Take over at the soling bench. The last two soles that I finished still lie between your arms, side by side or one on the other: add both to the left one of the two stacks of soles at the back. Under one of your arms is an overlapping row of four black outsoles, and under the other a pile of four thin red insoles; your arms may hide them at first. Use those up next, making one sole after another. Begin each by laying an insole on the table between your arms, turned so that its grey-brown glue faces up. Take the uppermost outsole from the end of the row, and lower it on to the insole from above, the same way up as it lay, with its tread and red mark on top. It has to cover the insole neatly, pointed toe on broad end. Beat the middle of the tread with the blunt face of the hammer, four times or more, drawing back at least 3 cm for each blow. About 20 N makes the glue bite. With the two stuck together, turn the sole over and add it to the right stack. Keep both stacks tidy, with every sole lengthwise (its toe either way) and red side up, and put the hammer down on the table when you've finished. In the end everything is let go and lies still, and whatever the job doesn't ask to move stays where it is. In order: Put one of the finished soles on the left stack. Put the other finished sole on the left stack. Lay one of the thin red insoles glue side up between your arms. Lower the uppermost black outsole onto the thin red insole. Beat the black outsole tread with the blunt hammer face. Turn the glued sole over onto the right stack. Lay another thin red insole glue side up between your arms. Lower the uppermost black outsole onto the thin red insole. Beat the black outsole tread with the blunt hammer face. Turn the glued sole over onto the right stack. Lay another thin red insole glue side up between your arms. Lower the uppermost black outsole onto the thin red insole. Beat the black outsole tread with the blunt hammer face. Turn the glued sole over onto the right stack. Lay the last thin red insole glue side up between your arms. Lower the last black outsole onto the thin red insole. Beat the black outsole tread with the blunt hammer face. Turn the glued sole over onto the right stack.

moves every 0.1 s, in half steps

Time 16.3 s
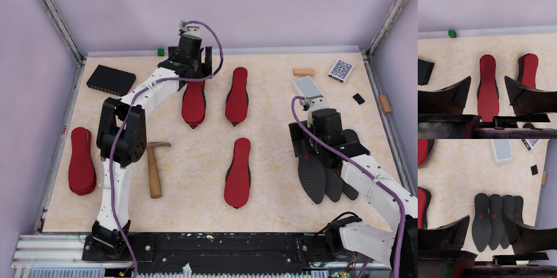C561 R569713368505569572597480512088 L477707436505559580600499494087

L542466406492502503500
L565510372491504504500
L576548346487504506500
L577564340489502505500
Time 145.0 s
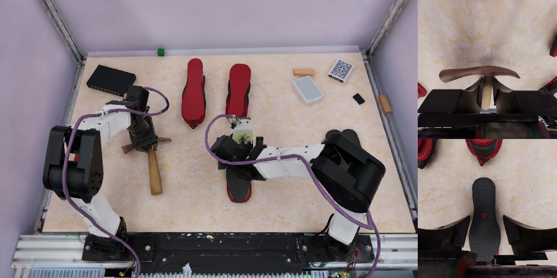C561 R514734364503571571600498499086 L441733371503597524596491525023

R492506505 L494532487
R492504505503502505500 L495528489
R492500505503500505500 L495524489
R492498505 L494522487
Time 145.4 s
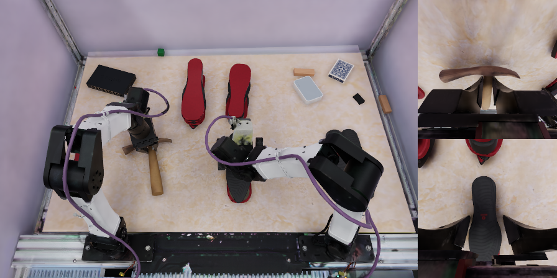C561 R514735364502571571600498498086 L441735371503597524596490526023

R492498505 L493522485
R492498505 L495522484
R492498505 L495522484
R493498504 L494518487
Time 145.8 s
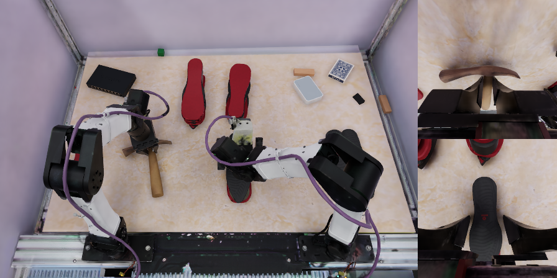C561 R514735365502570571600499498086 L441736370503597523596491526023

R495498503 L496510493
R497498502
hold
hold
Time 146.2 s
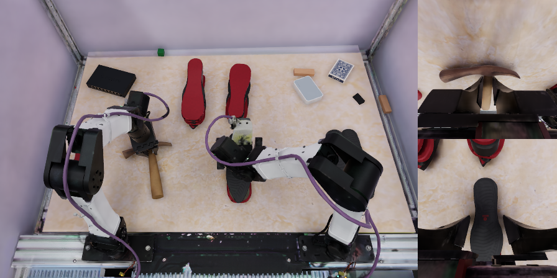C561 R513735365501570571600500498086 L440737369503597523596491526023

hold
hold
R500498500500500500460 L498500501503500501530
R500498500500500500460 L498500501503500501530
R500500500500500500460 L500500500501500502528
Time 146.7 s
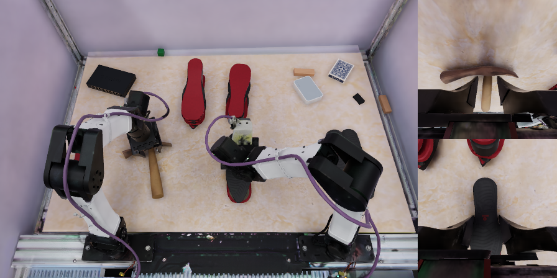C561 R513735365501570572600500498064 L440737371502597525596491527050

R500500500500500500467 L500500493
R500500500500500500467 L500500488
R500498500500500500467 L501500490
L502500489
R500486500 L502500489
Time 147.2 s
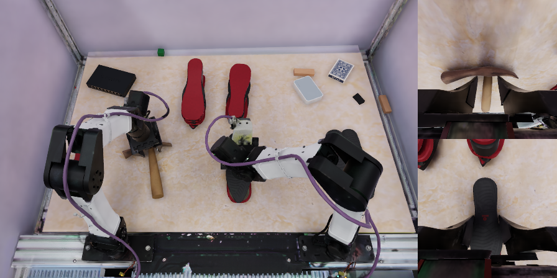C561 R513735365501570572600500498064 L440737371502597525596491527051

R500474500 L501500490
R498440501 L502500492
R498404501 L502500496
R498374501503498501490
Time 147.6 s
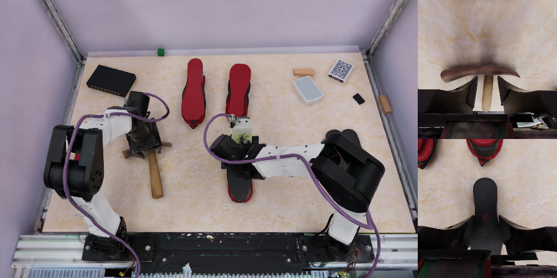C561 R514731365503571570600497499064 L440738369501597523596492527051

R496356505509494503490
R499372503521484496490 L501488502
R508400497531472485490 L501476502
R512426497543460474490 L501446502
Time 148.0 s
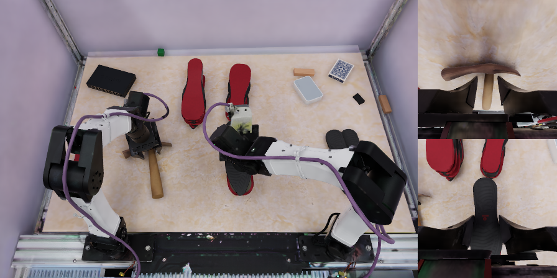C561 R512715364496565576600497508064 L440737368501598522596493527051

R514442500554454470490 L502420506
R511442510562450471490 L504394514505500497500
R500428519570446476490 L508382519506502494500
R490414525573444481490 L519392511502504482537
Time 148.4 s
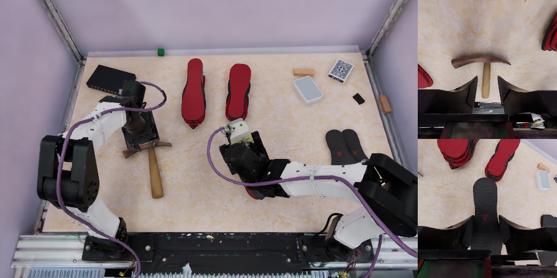C561 R516716361484551585591474532064 L440723370502597525596491527057

R483404525578444485490 L534406504500508471537
R476400522578440488490 L555426500499514451526
R473398517576436489490 L570436502502518434500
R473394513576434489490 L586438508505522420500
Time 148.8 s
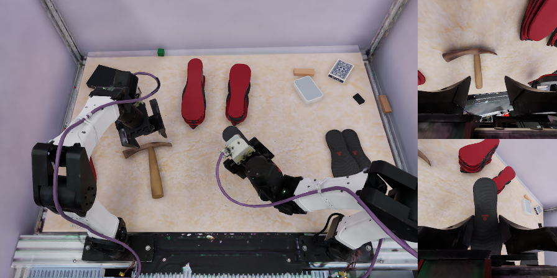C561 R516713361464532588573452547064 L446714369522595523593472525087

R473388513577434490490 L595434514510526412500
R476388511580434491490 L603430519515528409500
R474388505580430491490 L605428522517528405500
R475390497582428490490 L604430521517528405500
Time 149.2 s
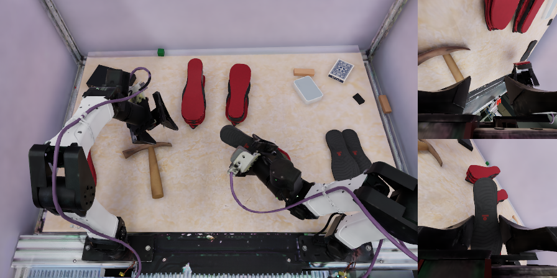C561 R517707363443515581553432550064 L459706370558579523577439516087

R472396490581426488490 L604436516516528404500
R472404482581424485490 L601438516512526401500
R472408475582422483490 L597438518512526401500
R473410470582420483490 L596432516512526401500
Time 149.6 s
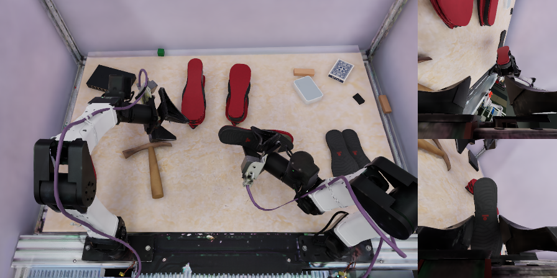C561 R517701364422504563531415543064 L472701371585548520547412510087

R475412461582420480490 L594424515515528402500
R475418459581418478490 L591424500518528414500
R475418459583418477490 L586424489519528423500
R455422465578426480490 L581434467519524438500
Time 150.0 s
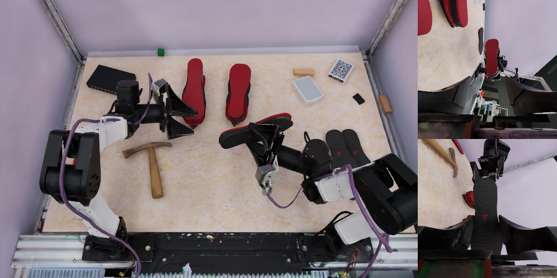C561 R516694362407498536510403522064 L482696374596520518519402507087

R440442463566434481490 L581444445516522451500
R418464465545452485490 L570454435516520463500
R409482473528468491490 L555458438516516473500
R430490481516480495490 L531464463516510480500
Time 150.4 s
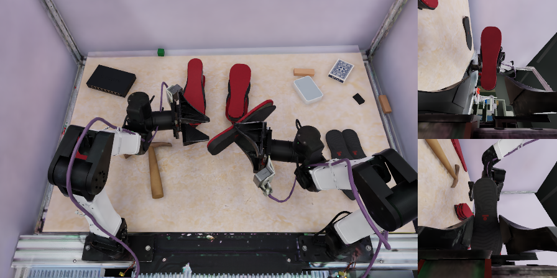C561 R506689358401499515501400503064 L491693366599506511505400506087

R462490493511490498490 L510474493514504489500
R492480505511498502490 L502486503512500492500
R500474512512502504490 L502498503508500497500
R500472512512500504490 L501502504506500498500
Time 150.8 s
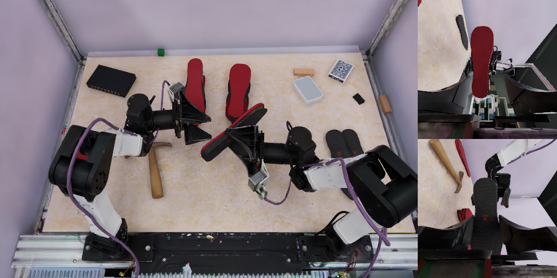C561 R501692356400502510499400504064 L493689364600501509501400502088

R499472510512500504490 L501504504506500498500
R500474507510500505490 L501504504
R501480504507500503490 L502506503
R504488502 L501504502
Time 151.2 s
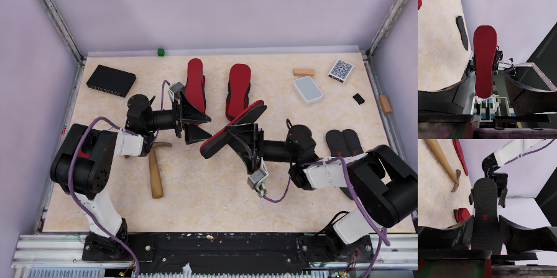C561 R501690357401501510500400501064 L493690365600500509500400500088

R503488501
R502490499
R501492497
R501492497
R501492497
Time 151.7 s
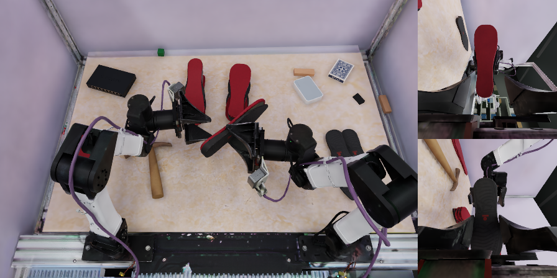C561 R501689357401500511500400500064 L493690365600500509500400499088

R499494498
hold
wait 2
L510502489
L517502479501500497500
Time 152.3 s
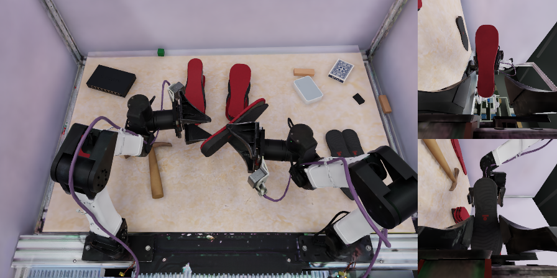C561 R502688357401500511500400499064 L493690365600500509500400499088

L516502480
L519500474
L518498476503500498500
L518498476
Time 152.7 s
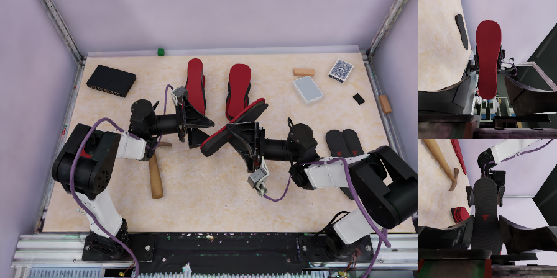C561 R502688357401500511500400499064 L495691362600500509500400500088

L516496477505498497500
L514492481505498497500
L511490481507498496500
L512488482507498496500
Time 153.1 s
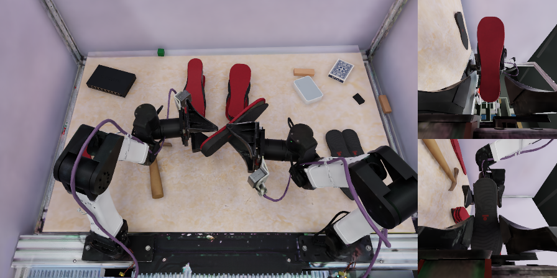C561 R502688357401499511500400499064 L497693359600500509500400500088

L510486482504500495500
L507486486504500495500
L506486487
L503488491
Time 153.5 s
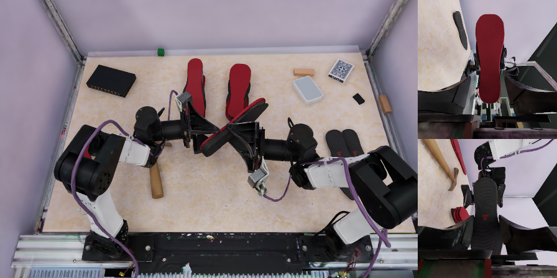C561 R502688357401499511500400499064 L498692358600498509499400499088

L503488491
L502490492
L502490492
L502490492
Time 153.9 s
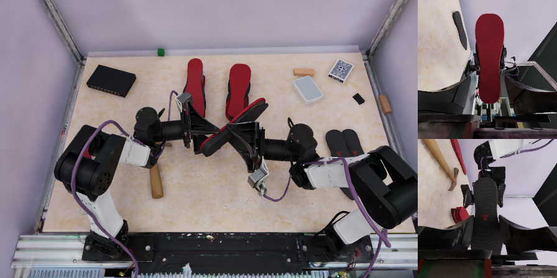C561 R502688357401499511500400499064 L499692358600498509498400499088

L502490492
L501490494
L501490497
L500492500
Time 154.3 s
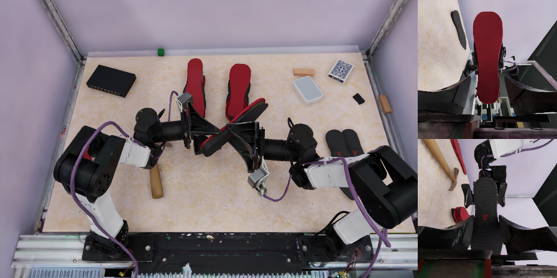C561 R501688357401500511500400499064 L499691357600497509498400498088

hold
hold
hold
hold
L500502500500500500460
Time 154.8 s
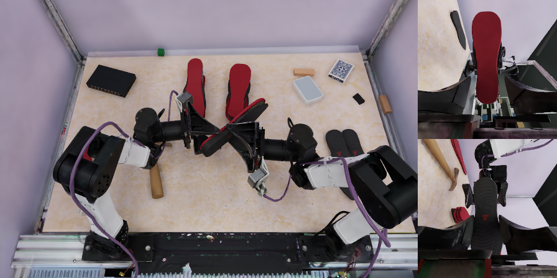C561 R501688357401500511500400499064 L499691357600497509497400498082

L500502500500500500460
L500502500500500500460
L500502500500500500477
L500502500500500500477
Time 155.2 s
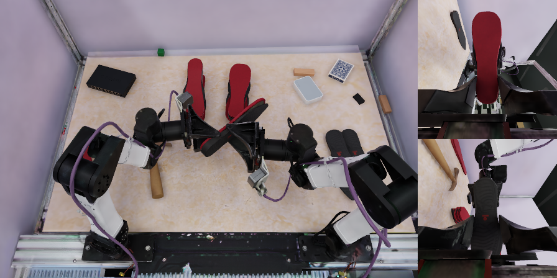C561 R501688357401500511500400499064 L499691357600497509497400498054

L500502500500500500478
R502500499500500500525
R502500499500500500525
R500500500500500500523
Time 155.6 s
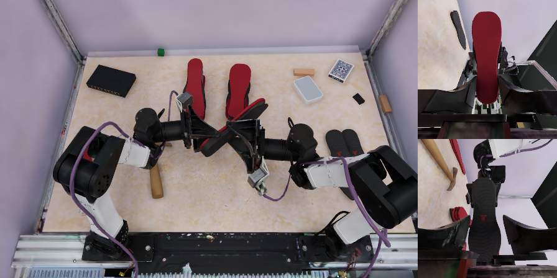C561 R501687357401499511501400498085 L499691357600497509497400498054

R500506500
R502510499
R502512499
R502512499
R508512490 L498500504
R516512480 L495500508
R533510459494500499500 L489500517501500502490
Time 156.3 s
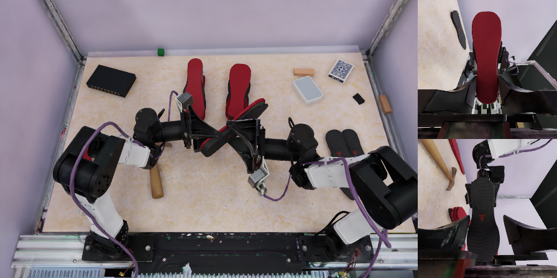C561 R501687357401498510502400497087 L499691357600497509497400498054

R552512440492502498500 L482500528502498503490
R557514448479512504500 L490504543508494516490
R556514466465520508500 L495508558516490528490
R549520494447532513500 L507508574527482545490
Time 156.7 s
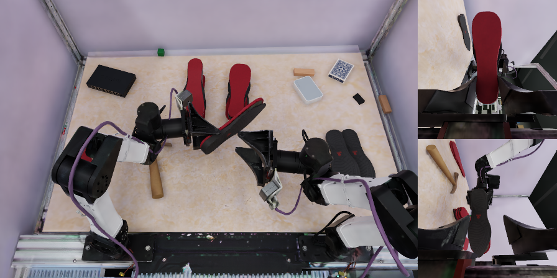C561 R509686348401496513504400502087 L499693361599505511505400497054

R546518515435544518500 L516506580534478556490
R546516530429552523500 L521516584536472567490
R545526533421554525500 L522532581535472575490
R546536534415554524500 L523546571531472580490
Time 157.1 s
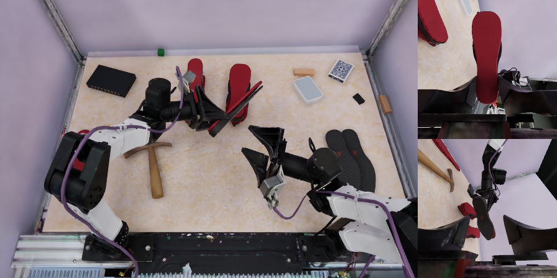C561 R514682350406491533518405525087 L503693374592528528533407482054

R550544537413556523500 L517546570532472582490
R552548536412558522500 L512542578533470581490
R552550536412558522500 L510544584533470581490
R551546538414558522500 L506542587533468581490
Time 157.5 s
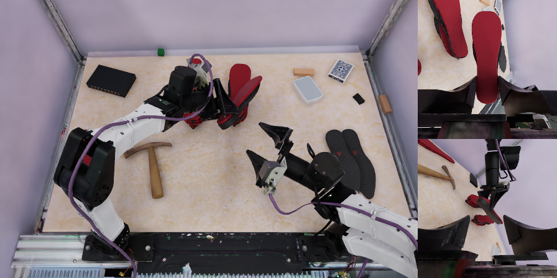C561 R520684353417497556537421550087 L509698384573552544566429475054

R552538540417560523500 L505534588535468580490
R552534536420560524500 L505524588537468579490
R553532530420558524500 L504514590539468578490
R555530526423558524500 L501510593539468578490
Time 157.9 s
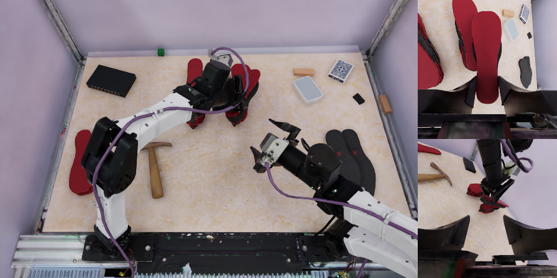C561 R525686359433512573558447562087 L514703395545565561589461476054

R555530522423558524500 L498508592539466578490
R552532518424558526500 L489518581534470566490
R551534517423558524500 L480526568528476554490
R554536517424556523500 L471526547517482537490
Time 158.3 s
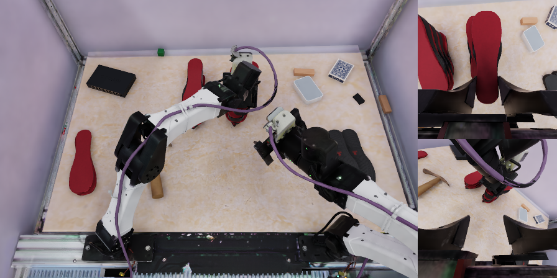C561 R530687362448531580577476560087 L517710405519566573598492482054

R555534514429556523500 L470516538513488523490
R548530507443546518500 L479492530512492511490
R536526500457536514500 L488474525512494504490
R525522498471524507500 L492470524511496502490
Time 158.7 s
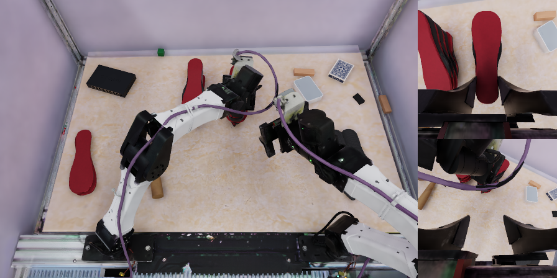C561 R535689363460548578588497547087 L515714406512566574599499484054

R519514500483516504500 L493472522510496501490
R514508503492512503500 L493472522510496501490
R513502506497510502500 L494472520509496499490
R512498507498508501500 L496474519509496499490
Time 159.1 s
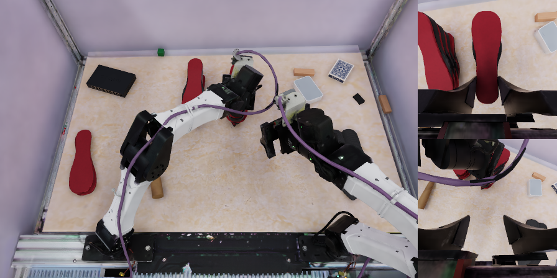C561 R536691363462552576589500545087 L514713407511565575599500485054

R510496508500508500500 L501476516506498498490
R510496508500506500500 L505478511
R504494507 L502488506
R503496505
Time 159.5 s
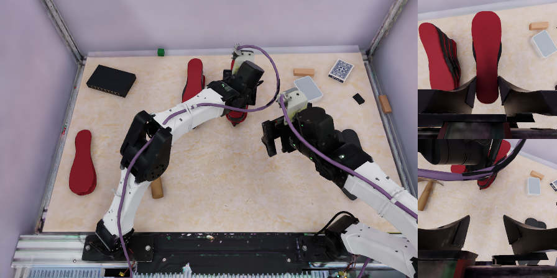C561 R538691363464553577591501542087 L515709409512562578599499485054

L496510498
L496510498
L496510498
L496510498
L496510498
L496510498
L498510497
L498510497
L498510497
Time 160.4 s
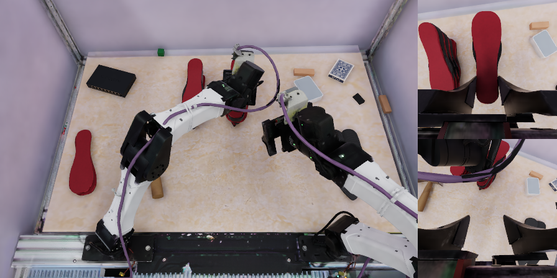C561 R538691364464553577591501542087 L515709409512562578599500485054

L498508497
L498504497
L499502498
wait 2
L499514503
L499524506
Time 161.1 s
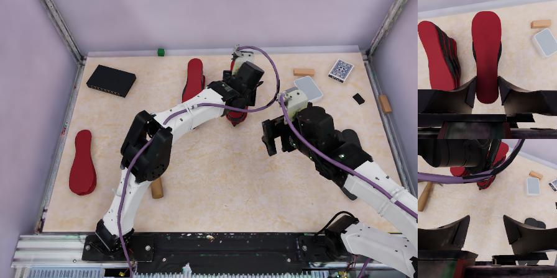C561 R538691364464553577591501542087 L515710408511563577599500485054

L500532507
L500536507
L503532508
L505524508
